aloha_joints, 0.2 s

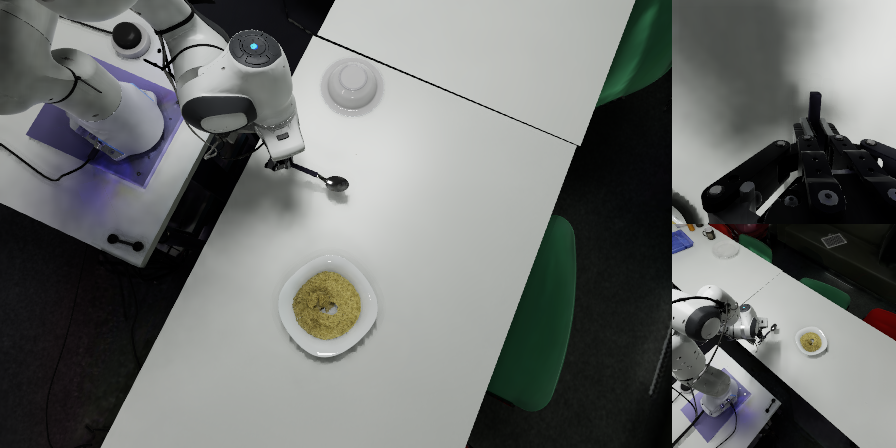R joints 18 8 -9 -158 -31 166 39, 379 66 59, 6 -14 -99, -1 99 -14, 10. Camera 592 -126 829, -6 13 -99, 91 41 0
[0.313, 0.144, -0.152, -2.753, -0.548, 2.903, 0.684, 0.11]

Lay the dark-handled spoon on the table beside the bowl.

[0.289, 0.155, -0.133, -2.835, -0.511, 3.087, 0.672, 0.00]
